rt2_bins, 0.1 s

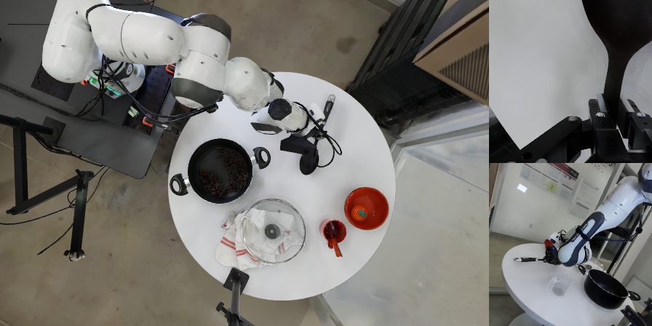R 722 75 44, 55 6 -83, -83 -5 -55, 13. Camera 517 -188 1333, -2 5 -100, 93 37 0

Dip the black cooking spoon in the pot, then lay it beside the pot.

0 128 128 128 128 128 128 255
